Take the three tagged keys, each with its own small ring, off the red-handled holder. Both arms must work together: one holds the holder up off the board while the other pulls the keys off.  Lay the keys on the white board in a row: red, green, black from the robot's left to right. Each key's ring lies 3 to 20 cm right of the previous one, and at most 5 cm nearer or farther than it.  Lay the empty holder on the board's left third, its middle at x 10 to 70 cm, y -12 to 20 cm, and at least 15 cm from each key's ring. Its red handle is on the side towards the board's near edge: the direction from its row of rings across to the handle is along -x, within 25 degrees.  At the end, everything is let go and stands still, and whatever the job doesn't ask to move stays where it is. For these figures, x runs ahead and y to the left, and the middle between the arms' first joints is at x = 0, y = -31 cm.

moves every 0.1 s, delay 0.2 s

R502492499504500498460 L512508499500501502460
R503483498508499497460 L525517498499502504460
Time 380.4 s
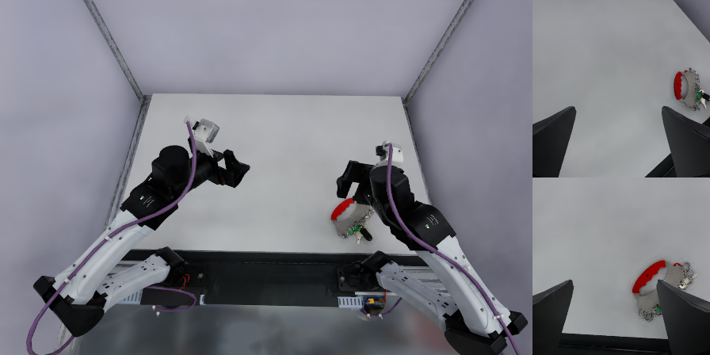C561 R556678346490552585597524497088 L476667357561527574579473445088

R506475498513500495463 L536525497499503505469
R506476499512500496490 L527516501501501503500
R509470500514501495494 L525514505502499502500
R511466501516502495500 L526509505503498501500
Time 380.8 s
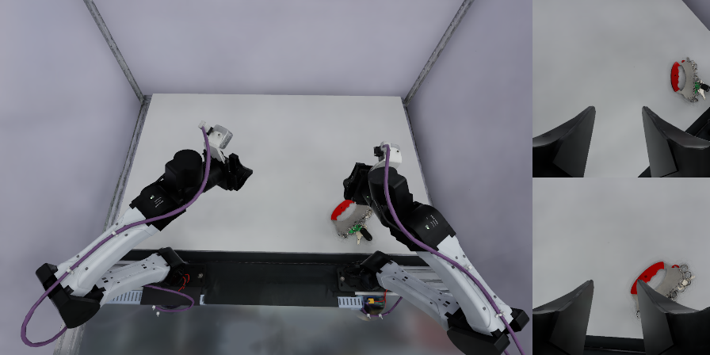C561 R556676345490549587598520500041 L485675354564534569577477440047

R510460501518501495500 L535508504504499501500
R507464502516501497500 L529507503503500500500
R509461502517502497500 L528509504503499501500
R510459501518502497500 L528507505503498500500
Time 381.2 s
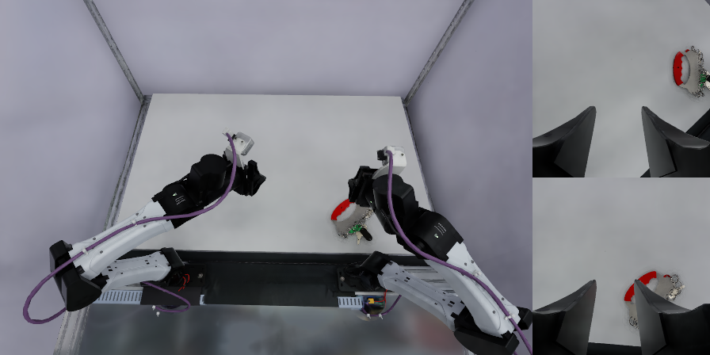C561 R558671344491540591599515503041 L494682353564539567576481438047

R510455500520501496500 L537511504503499500500
R510460501517502498500 L530507502
R511459501517503498500 L530504504503500499500
R511459500517503498500 L532500505504499498500
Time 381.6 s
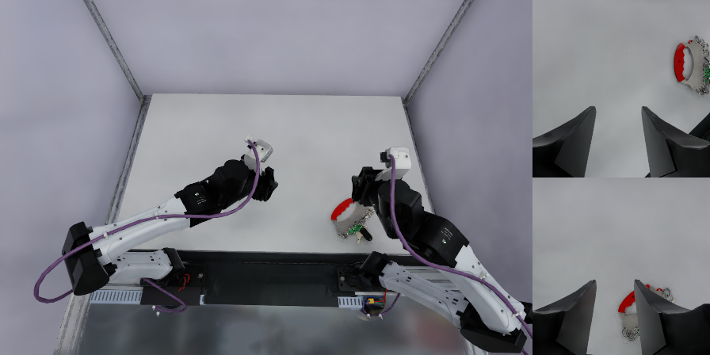C561 R559665344491529595599510507041 L503690353562543565576485437047

R510456499519501497500 L540504503504500499500
R511461499516502499500 L534499503503500498500
R512461499516503499500 L534494504504500497500
R512462498515502498500 L537490506504500495500
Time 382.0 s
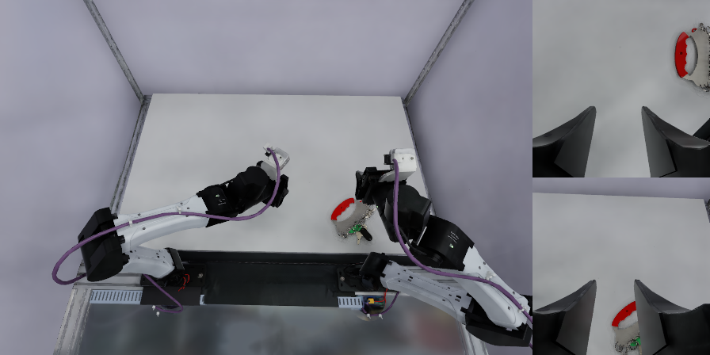C561 R560658344491517598600505508041 L511699351561548563575489435047

R510460497517501497500 L545494505504500496500
R511467498514502498500 L537495504503500496500
R509475499510502500500 L536498503503500497500
R507486500506503500500 L537497504503500497500
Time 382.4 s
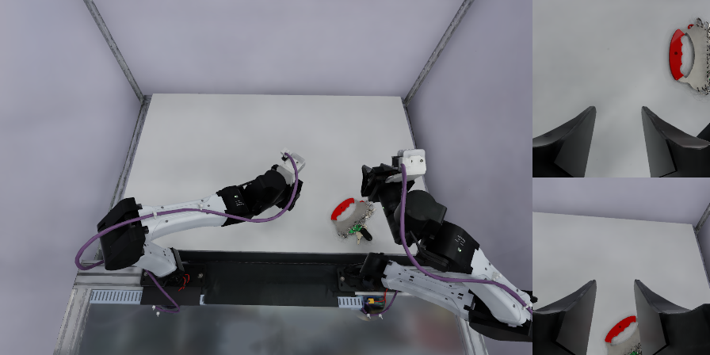C561 R562649343491505599600501509041 L520704351561550561574492433047

R504492500503502500500 L546499504503501498500
R503494500 L537496503503501497500
R502495500 L536499502503500498500
R501496499 L537499503503500498500
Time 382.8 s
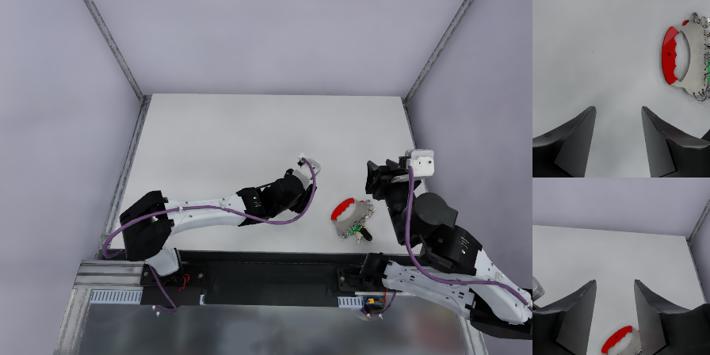C561 R563647343493502600600500507041 L530710351561553559572494431047

R500497499 L546502503503501499500
L537500502
L535503501502501499500
L535503502502501500500
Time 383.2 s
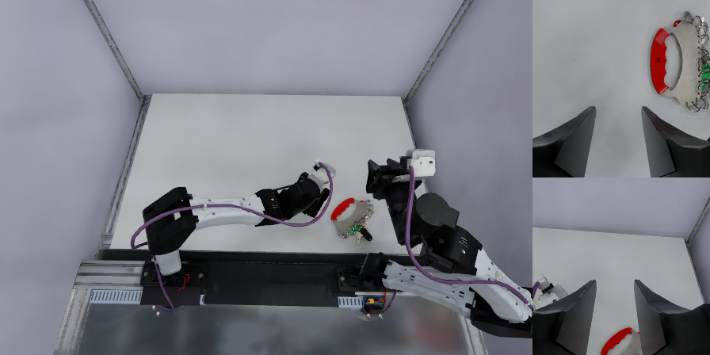C561 R563646343493501600600500507041 L539715350560555558571496430047

L542504502502501500500
L534505500
L526506499501501502500
L521503500
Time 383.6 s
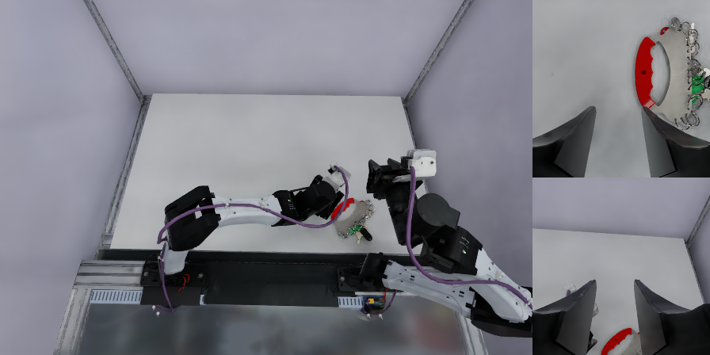C561 R563646343493500600600500507041 L549719350561556556569497428047

L523500502502500501500
L521499501
L518500500502500501500
L515498500
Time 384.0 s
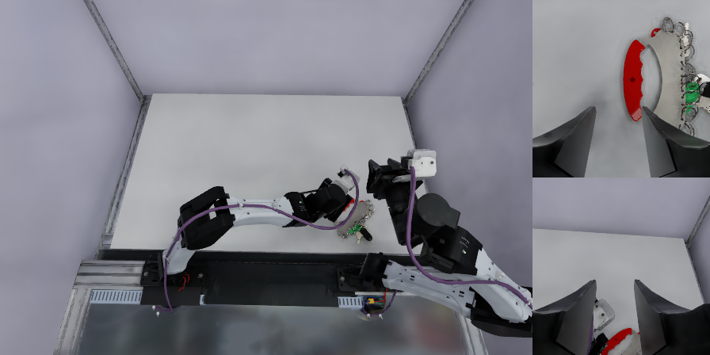C561 R563646343493500600600500507041 L554723350560558555568498427047

L514497501502499501500
L513496502
L513496501502500500500
L512497501
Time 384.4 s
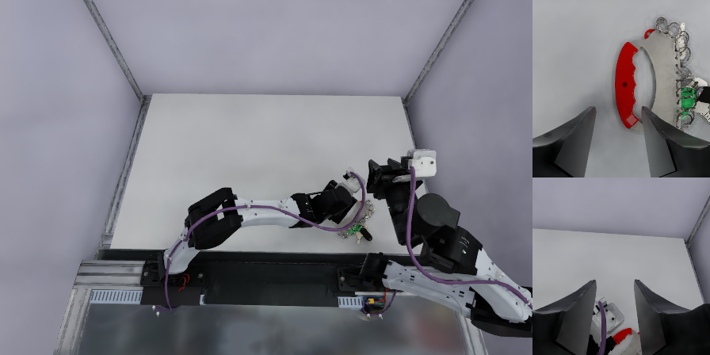C561 R563646343493500600600500507041 L557725349559559555568500427047

L510495501
L509493501
L508491501
L507490501
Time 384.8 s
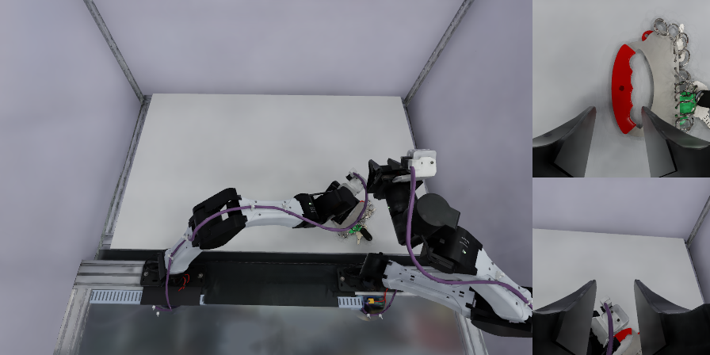C561 R563646343493500600600500507041 L559727349559560554568500427047

L507491501
L506492501
L503496501
hold
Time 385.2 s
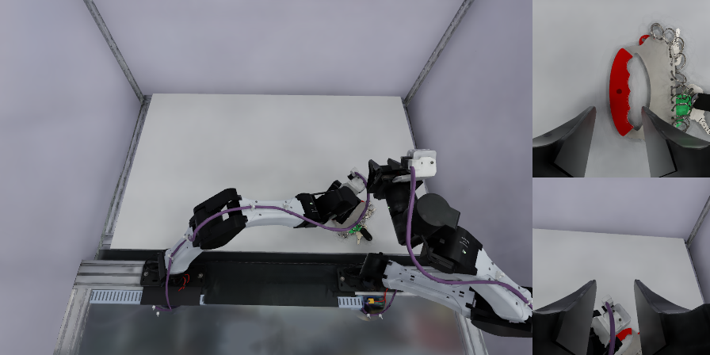C561 R563646343493500600600500507041 L560725349560558555568499426047

L498502501
L499501501
hold
hold
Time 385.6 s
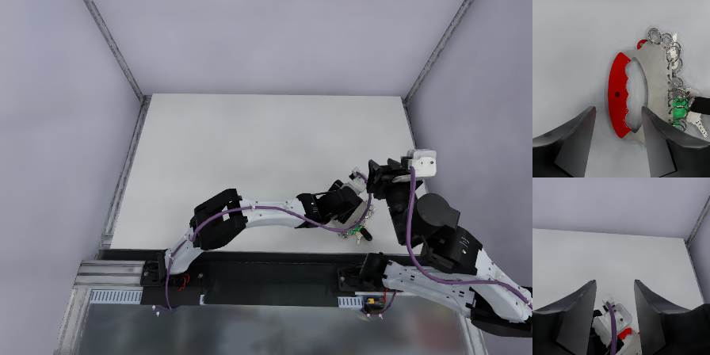C561 R563646343493500600600500507041 L561724349560558556568500427047

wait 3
L504511505
L508520508
L510525510
L510525509
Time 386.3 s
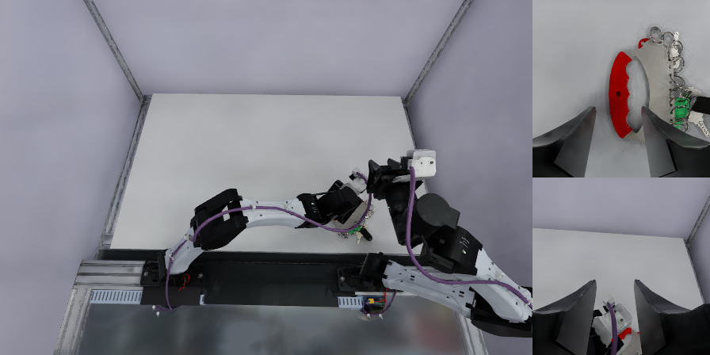C561 R563646343493501600600500507041 L561727350559558556568501427047

L510516509
L511505510500501496500
L511501510501501495500
L510500509500501495500
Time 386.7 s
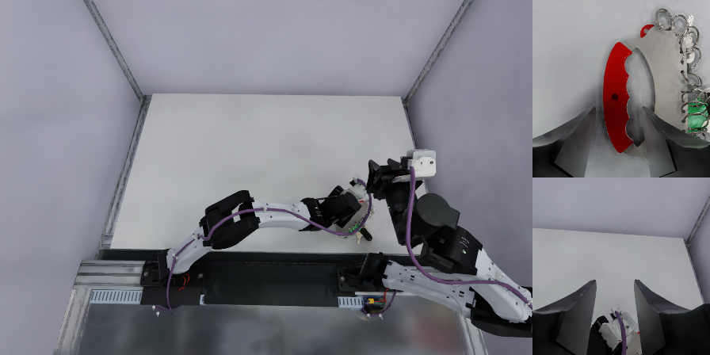C561 R563646343493501600600500507041 L562736350557561555567504426047

L508503507500501496500
L506505506499501496500
L506505506499501496500
L506505506499501496500
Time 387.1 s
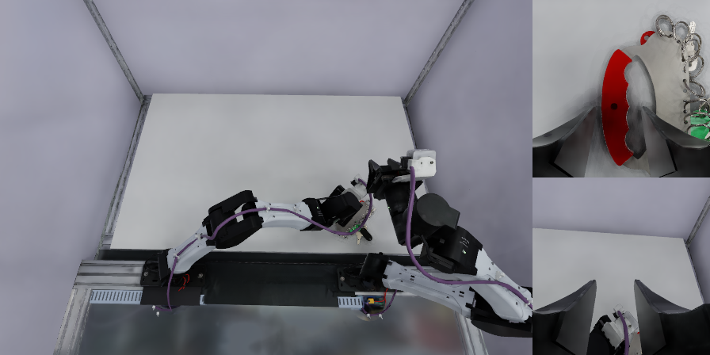C561 R563646343493501600600500507041 L564738351558560556567504426047

L505505505499501497500
L503505504
L501505503
L500505503
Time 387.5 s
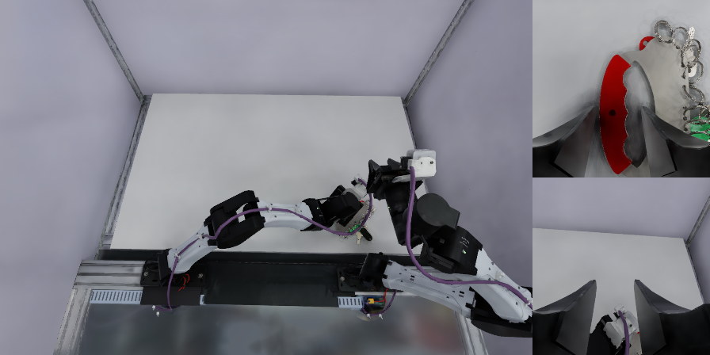C561 R563646343493501600600500507041 L565738352559558556568503426047

L500505503
L500505503498501499460
L500505502499501499460
L499505502499500500465
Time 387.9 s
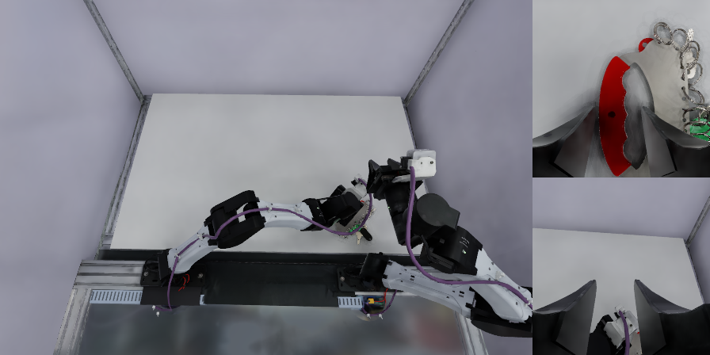C561 R563646343493501600600500507041 L566738352560558556567502426035

L498505501499500501472
L497505500499500501472
L497505499499500501472
L497505499
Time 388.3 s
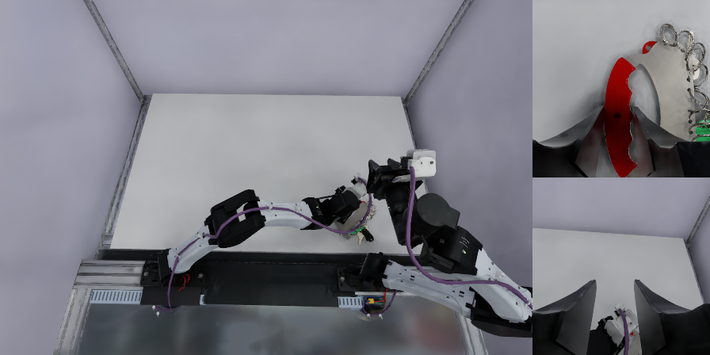C561 R563646343493501600600500507041 L566738353561557555567501426029

L497505499
L497505499
L497505499
L497505499
L497505499
L497505499
L497505499
L497505499
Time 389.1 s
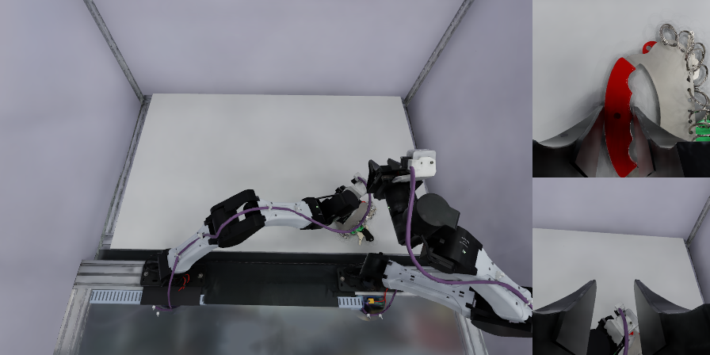C561 R563646343493501600600500507041 L566738353561557555567500426029

L497505499
L497504499
L497505499
L497504499
L495490500
L494475502
L493466503
L489453507
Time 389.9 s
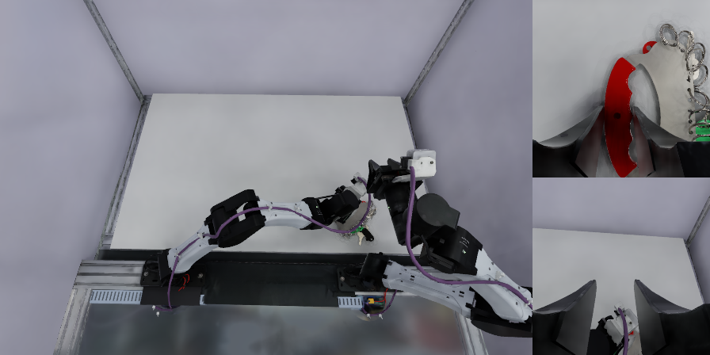C561 R563646343493501600600500507041 L566738353561557555567500426029

L488439510
L490432512
L488423517505500496490
L498426514507501492490
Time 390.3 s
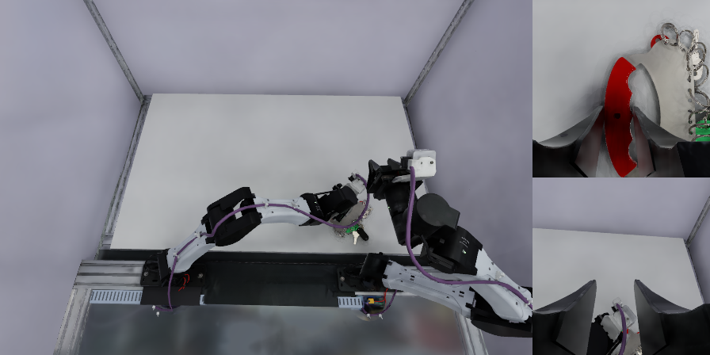C561 R563646343493501600600500507041 L560737355555565553567502426029

L507430511508502489490
L505424514509502487490
L498420517510503487490
L499423516510502487490
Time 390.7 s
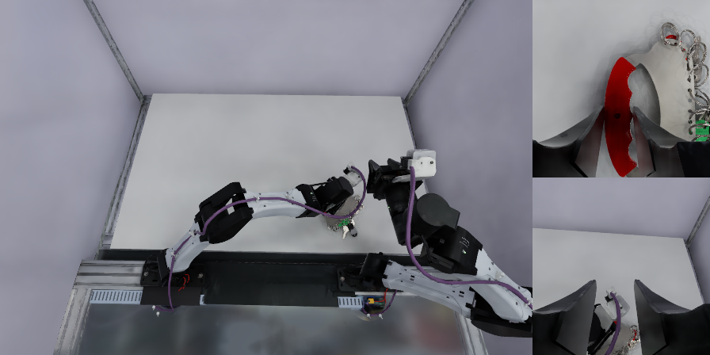C561 R563646343493501600600500507041 L555733357552567553568506426029

L504426515510501486490
L513432511509501485490
L505433512510502487490
L495427518511503487490
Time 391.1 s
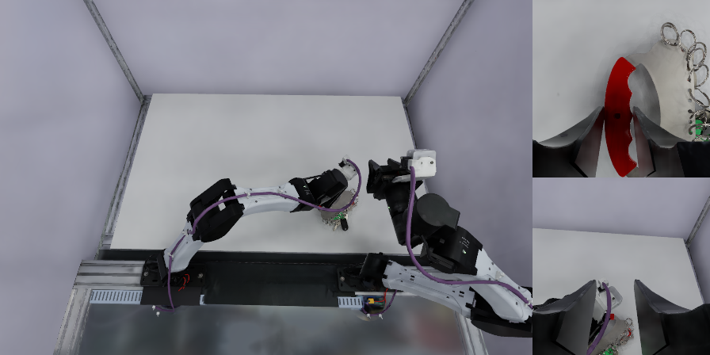C561 R563646343493501600600500507041 L550727361552566554568507427029

L497427518511502487490
L504427517511502485490
L504423519512502484490
L505430513511503485490
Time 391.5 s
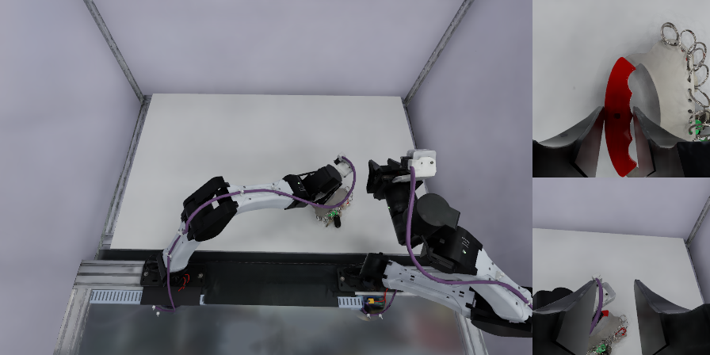C561 R563646343493501600600500507041 L545724365551566555567509427029

L498425518512503485490
L502425518512502484490
L508428515511502484490
L504425517512502484490
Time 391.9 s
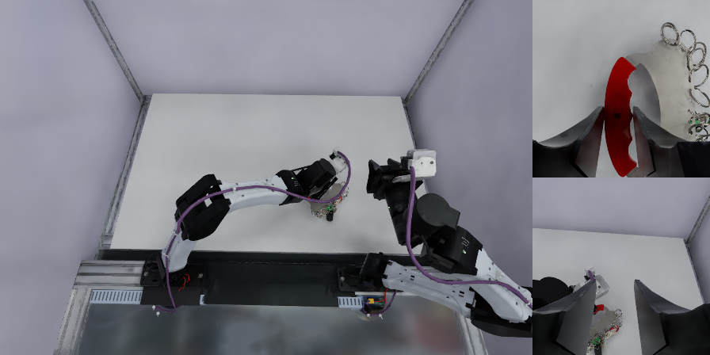C561 R563646343493501600600500507041 L540722367551566555566511426029

L497422519513503485490
L498424519513502485490
L503426516512502485490
L509432511511502485490
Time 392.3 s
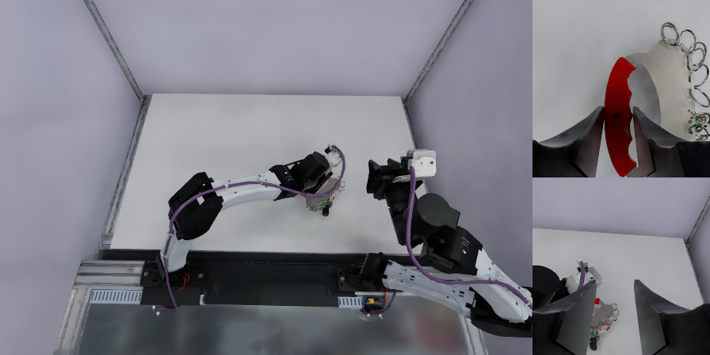C561 R563646343493501600600500507041 L536717371552565556566512426029

R489505507502498500500 L503432513512503486490
R478510514504497501500 L493425519513503486490
R478510514503497501500 L494425518513502486490
R481509511502497499500 L499427516513502486490
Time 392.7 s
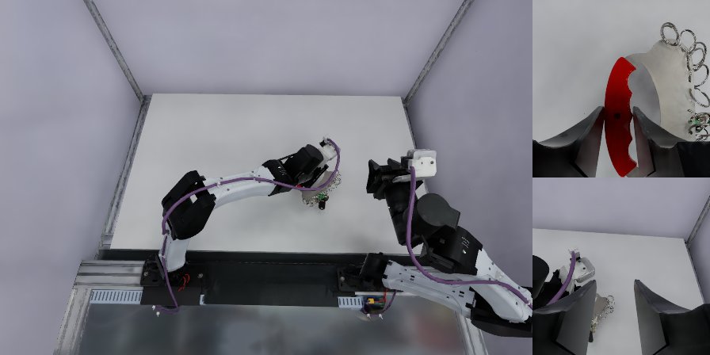C561 R562646344493499600600501507041 L534715373553564556565512425029

R476507513504495500500 L498426516513502486490
R478507512504496500500 L501433512513503487490
R470514518504495499500 L493428517513503487490
R476511514503496499500 L496430515513503487490
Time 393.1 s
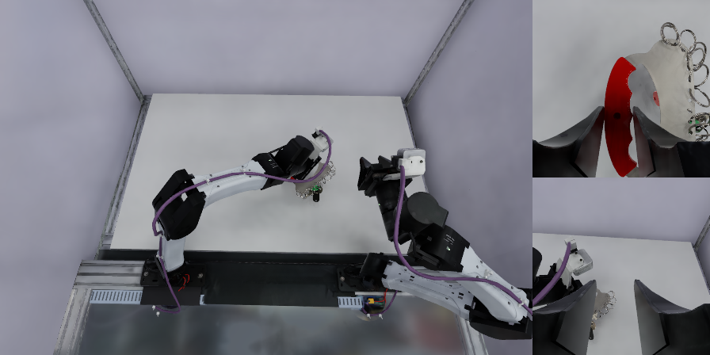C561 R557648347491497600600502509041 L529709377553561558566513426029

R470512518505495500500 L490425520514502487490
R466514520506494500500 L486422521515503488490
R472511517505495500500 L491428515514503488490
R479508513504496500500 L496431512513503488490
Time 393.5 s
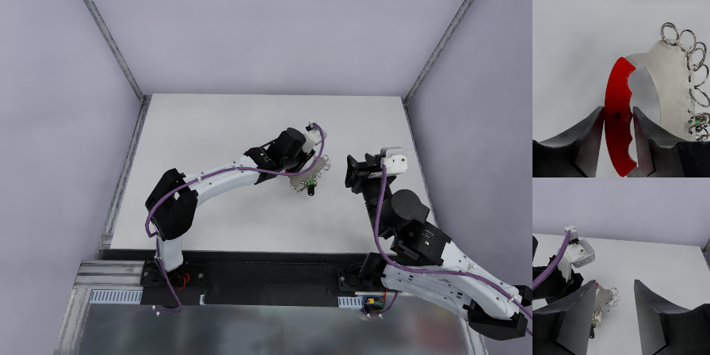C561 R551652351488494599599502512041 L523705382553560560566515426029

R477506513505495501500 L494430513514504488490
R472509517507494502500 L488427516515504489490
R475510515506495501500 L491428515514504489490
R481510511504496499500 L495430513515502488490
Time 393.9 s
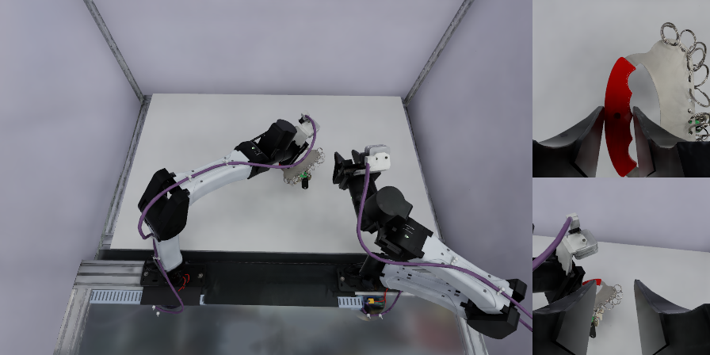C561 R544653355485490598599503515041 L518701386554559560565516426029

R479507511505495501500 L495426513516503488490
R484504508505496502500 L499428510515504488490
R476509514506495502500 L491421516516504488490
R480510512505496500500 L494422514516503488490
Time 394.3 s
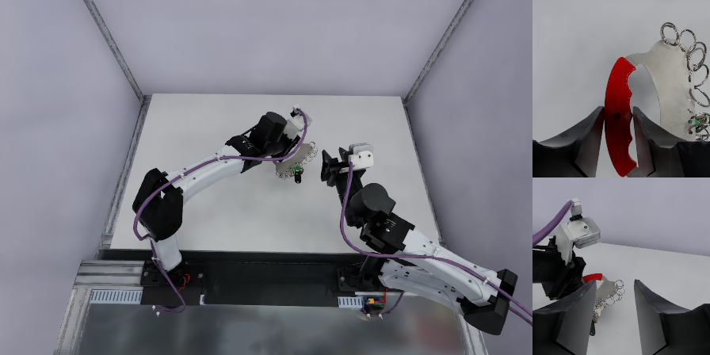C561 R538656358482488598598502518041 L513698390554558561565517426029

R485511509503497499500 L499424512516503487490
R494505503503498499500 L508425507516504487490
R500498500503498501500 L513427504516504487490
R501498499503499501500 L514427503516504487490
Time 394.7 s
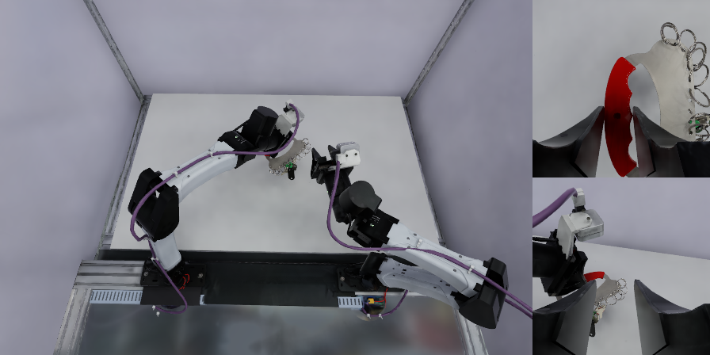C561 R533660362480488597598500520041 L508697393553559561566518427029

L513427504516503487490
R488508507503497500500 L501422512517503487490
R477513514504496500500 L488427519516502489490
R476513515504496500500 L486449518512502492490
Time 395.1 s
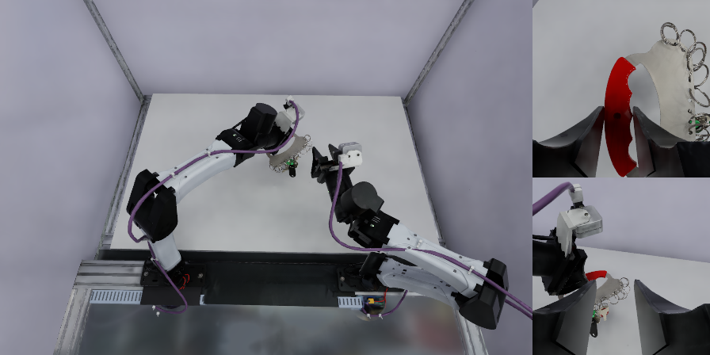C561 R533659362479485597598502521041 L509687393557552564565519426029

R471513518505496500500 L477468522508500497490
R469512518506495501500 L475479523505500500490
R468505519508495504500 L473477523505501500490
R474502515507495504500 L479480518504502500490
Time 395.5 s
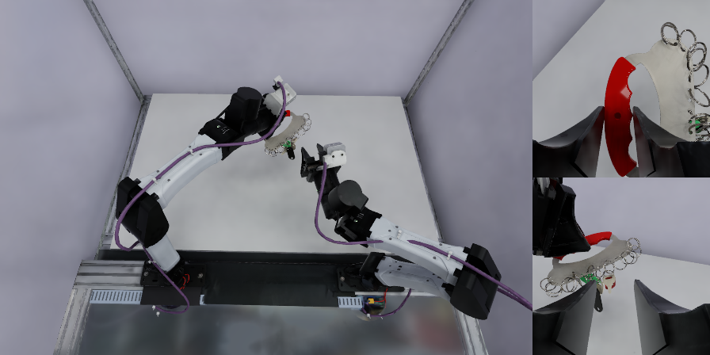C561 R524666367475484596597499525041 L504673399560541568566523428029

R474503515507495504500 L478481518504502500490
R473501516508495505500 L477483517503503501490
R467504520508495505500 L474480520504503501490
R472504517507496504500 L478484518503502501490
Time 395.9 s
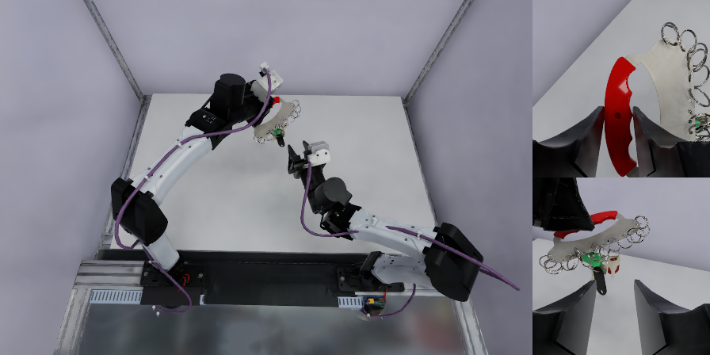C561 R516669372471478593596499529041 L496666404561538570566526429029

R472496516508495505500 L478487519503502501490
R471487517510495508500 L479492519501503502490
R468487520511495508500 L477492522501503502490
R471493517509495506500 L479496522
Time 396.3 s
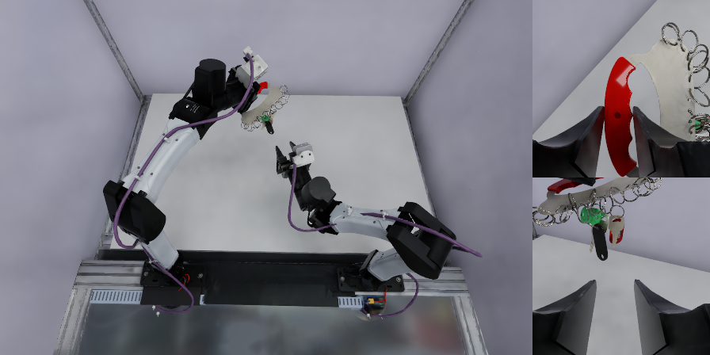C561 R507676378467476591594498533041 L487656409562532572565530431029

R475495514507496505500 L489506516
R480490512507496505500 L500515508496502502490
R481488512507497506500 L505519505496502502490
R483493511506497504500 L505519505496501501490
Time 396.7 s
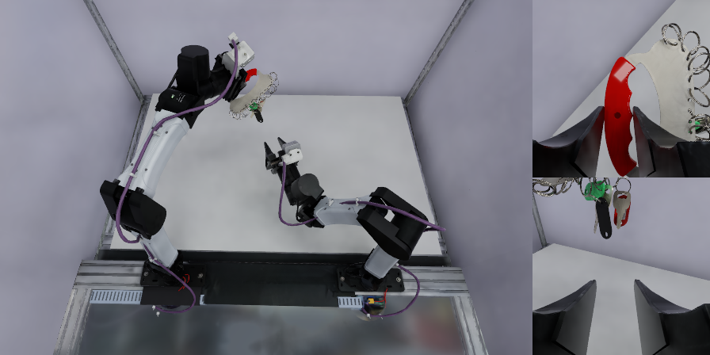C561 R499679382464471589593498537041 L480650414561529573566533432029

R485496510504498503500 L504517506496501501490
R487495508504498502500 L504517506496501501490
R488494508504498503500 L503516506497501501490
R489494508504498502500 L503512504
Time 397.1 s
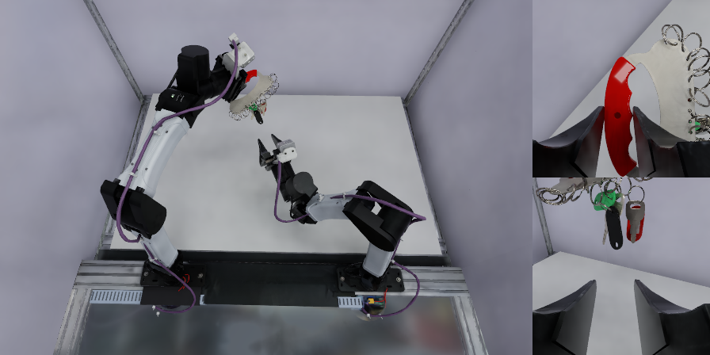C561 R495679385463467587592499539041 L481652414562531572565532431029

R489497508503499502500 L501505501
R489498508
R492496506
R494496504
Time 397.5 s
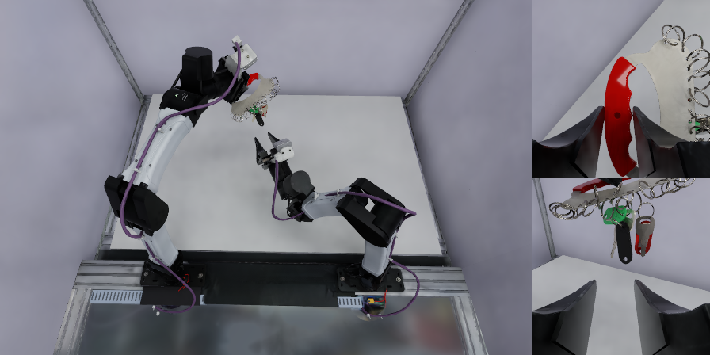C561 R493679387462465585592499540041 L482655415562533571564531430029

R495495503
R496495503
R495496503
R495496503 L500497500
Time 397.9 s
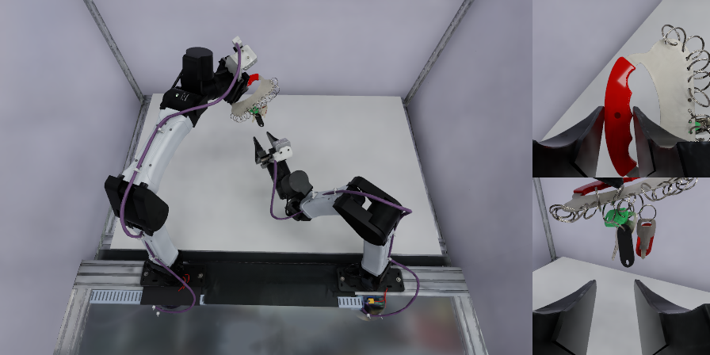C561 R492679387462464585592499540041 L482656415562534571564531430029

R496497503 L500496500
R498499501 L500496500
L499496499
L499497499
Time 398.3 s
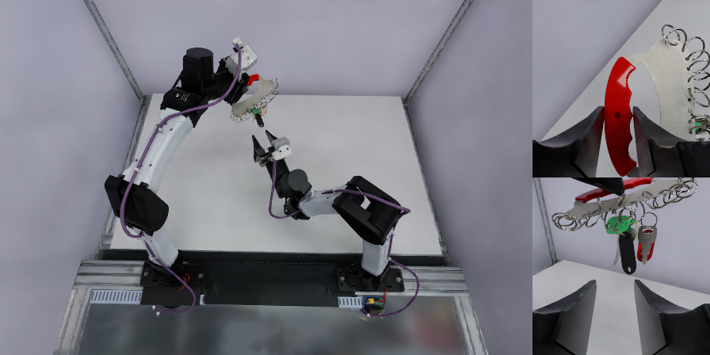C561 R491678388462463585591500540041 L482656416562533571564531430029

L499498499
L500498499
L500498499
L499498499
L499498499
L500498499
L500498499
L500498499
L499498499
L500498499
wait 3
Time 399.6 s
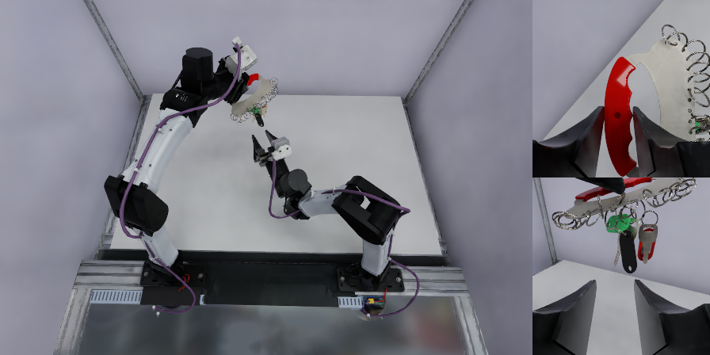C561 R491678388462463585591500540041 L482655415562533571564531430029

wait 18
R503499505500491500500
R506498511500483500500
R509497515500476500500
R509496513499472501500
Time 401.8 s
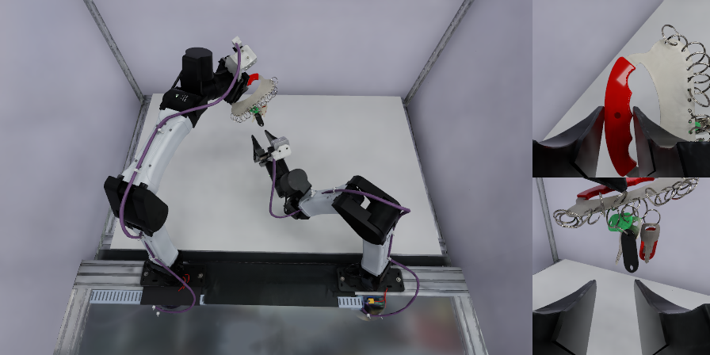C561 R491679389458463583590498544041 L482655415562533571564531430029

R501493501499476502500
R492492496499478503500
R489490495499482503500
R490488497500485504500
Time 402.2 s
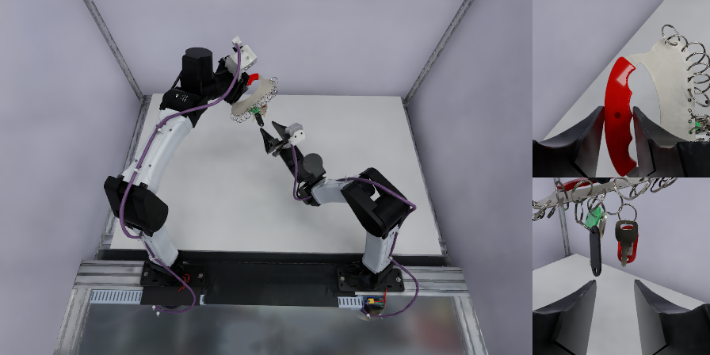C561 R496680397444465575581498559041 L482655415562533571564531430029

R492487503501490504500
R494489506500494504500
R492494507499497503500
R492499508498498502500
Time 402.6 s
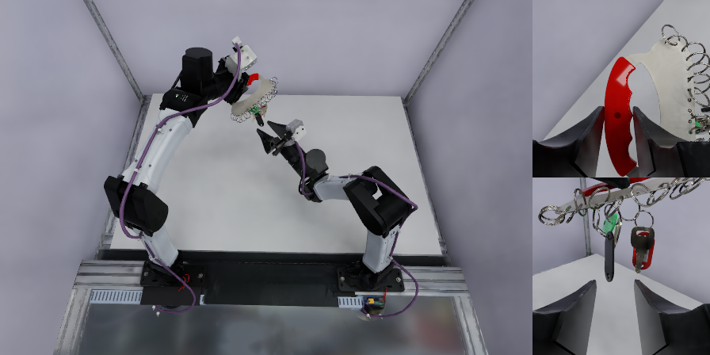C561 R493677396436463567573498568041 L482655415562533571564531430029

R493501508498499502500
R495501506498499502500
R497500504498499502500
R498499503498500503500
